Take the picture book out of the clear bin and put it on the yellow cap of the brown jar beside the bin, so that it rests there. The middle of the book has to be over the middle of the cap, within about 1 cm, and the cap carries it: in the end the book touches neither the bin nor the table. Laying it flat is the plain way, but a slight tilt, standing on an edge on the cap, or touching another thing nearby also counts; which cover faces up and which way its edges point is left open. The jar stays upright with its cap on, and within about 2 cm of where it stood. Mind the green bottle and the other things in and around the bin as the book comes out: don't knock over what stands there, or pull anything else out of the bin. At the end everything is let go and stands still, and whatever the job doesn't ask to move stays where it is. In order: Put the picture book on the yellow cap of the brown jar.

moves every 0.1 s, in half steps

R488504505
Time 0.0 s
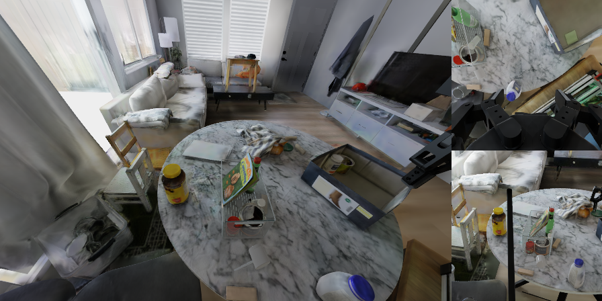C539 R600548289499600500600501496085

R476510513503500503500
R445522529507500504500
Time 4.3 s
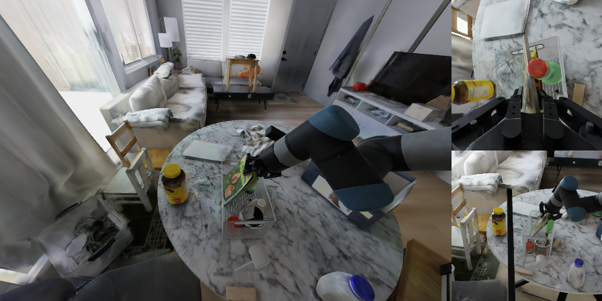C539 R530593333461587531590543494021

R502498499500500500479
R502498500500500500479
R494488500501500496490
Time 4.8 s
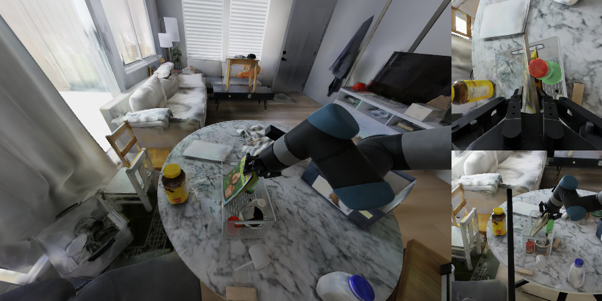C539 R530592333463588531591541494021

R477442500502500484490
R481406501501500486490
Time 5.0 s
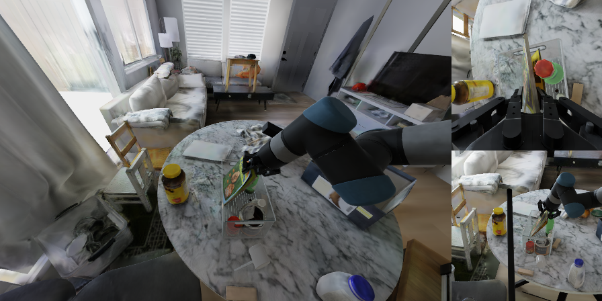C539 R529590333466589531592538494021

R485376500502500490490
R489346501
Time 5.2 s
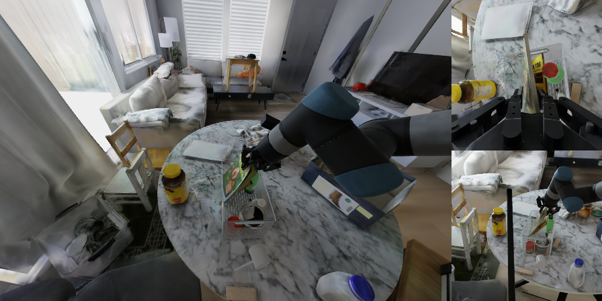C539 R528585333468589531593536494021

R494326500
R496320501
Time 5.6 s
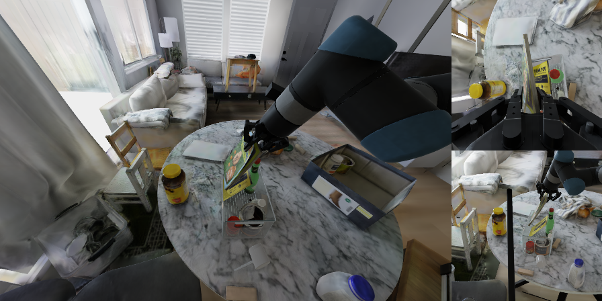C539 R527563333469590531594534494021

R498376500
R498416500
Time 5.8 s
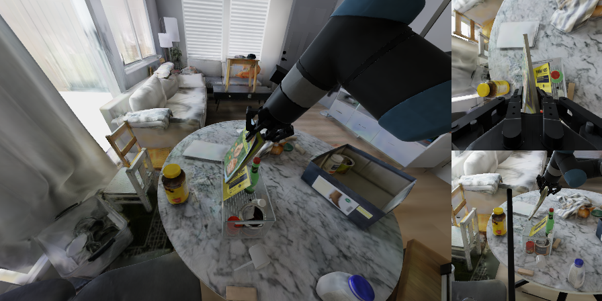C539 R527555333469590531594534494021

R498446500
R498468500
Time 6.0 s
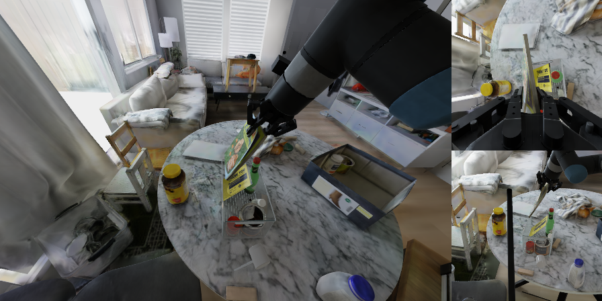C539 R528552333469590531594534494021

R498482500
R498488501
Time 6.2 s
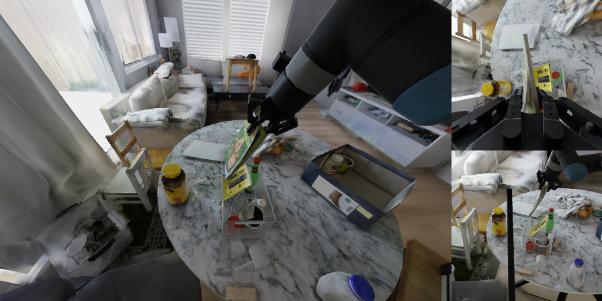C539 R528551333469590531594534494021

R498492501
R498494501
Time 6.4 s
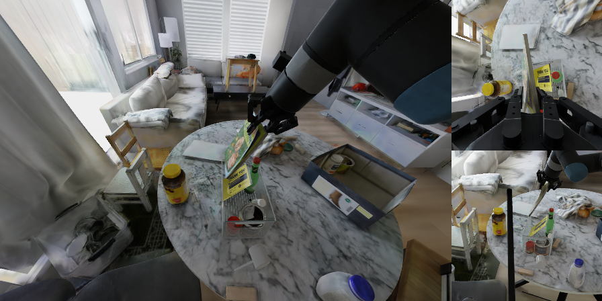C539 R527551333469590531594534494021

R498496501
hold
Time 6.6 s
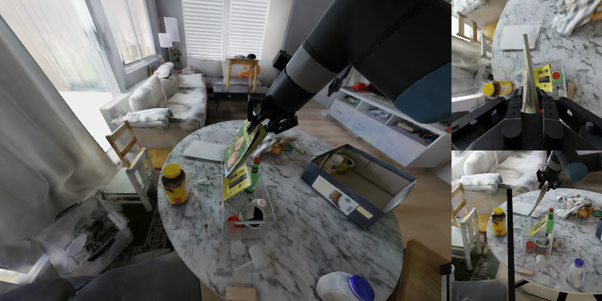C539 R527550333469590532594535494021

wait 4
R488506497498502508490
R475510494499504514490
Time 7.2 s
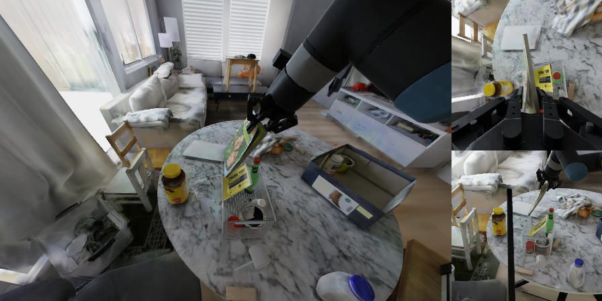C539 R527550333468589532593536494021

R442524485498510532490
R410538479498516547490
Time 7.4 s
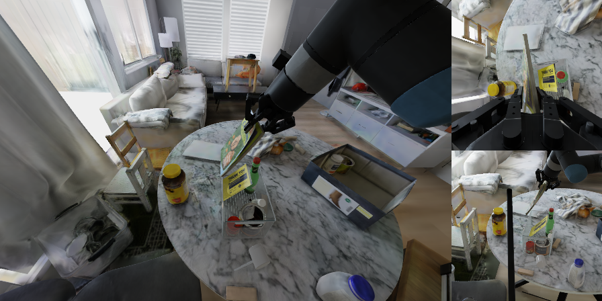C539 R524550333464587533591541493021

R373552470498522565490
R346562463496526580490
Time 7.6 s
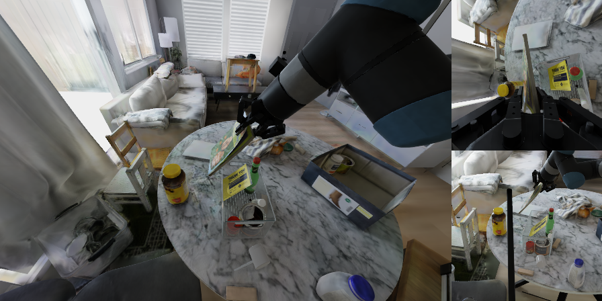C539 R517552332454582535585552489021

R329568459496530590490
R320572455496532596490
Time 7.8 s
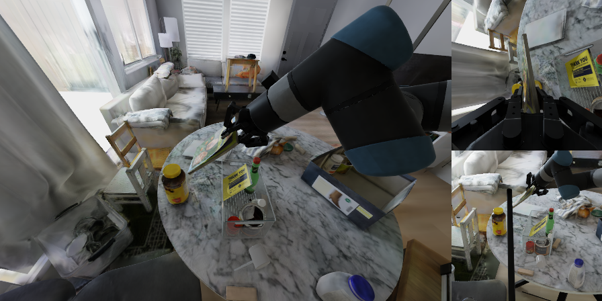C539 R507556330443572538573566484021

R330576455495530592490
R344580455495526583490
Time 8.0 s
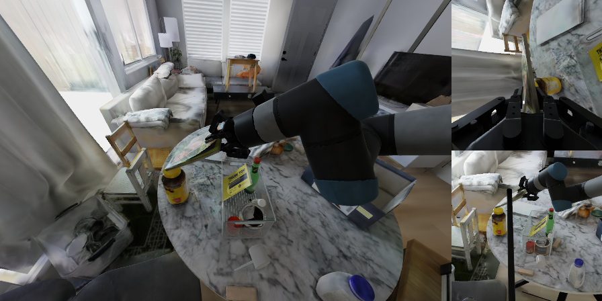C539 R496559328432560542557579479021

R370588459497522569490
R391598464496518557490
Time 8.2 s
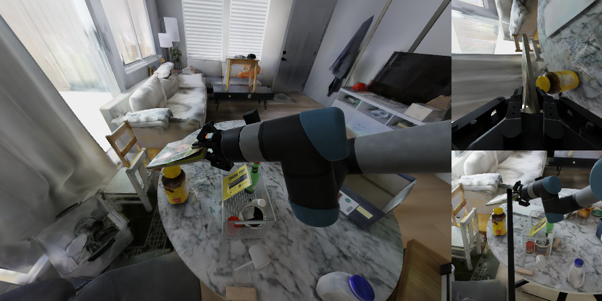C539 R487564325426549545543587477021

R422596474498512541490
R445594482497508528490
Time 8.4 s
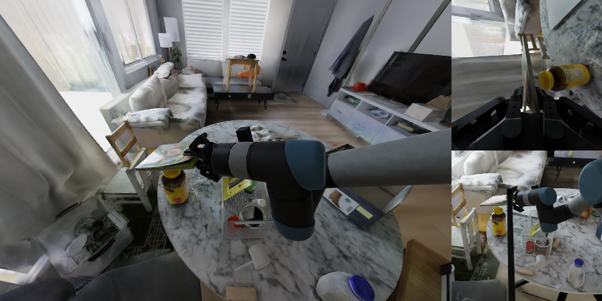C539 R482569324422542548533591475021

R466580489498504516490
R481568493498502508490
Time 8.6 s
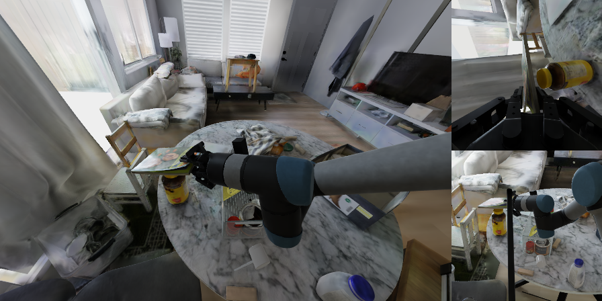C539 R479574323421538548529592474021

R490556498
R496546499
